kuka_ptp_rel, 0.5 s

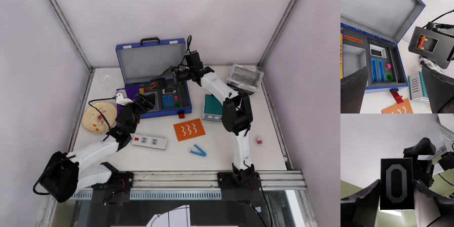R joints 25 125 109 -19 -66 93, 394 64 264, -8 97 -24, -56 -24 -79, 46. L joints -35 65 28 34 -25 -41, 335 134 224, 98 -17 -3, -11 -75 66, 84. Camera -179 -3 962, 50 3 -86, 0 -100 -3

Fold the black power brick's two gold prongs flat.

R: PTP_REL {A1 -0.06, A2 0.12, A3 0.45, A4 0.01, A5 -0.11, A6 0.24}
R: GRIP(0.1)
L: PTP_REL {A1 2.64, A2 5.71, A3 -0.02, A4 12.02, A5 7.02, A6 4.13}
L: GRIP(84.0)
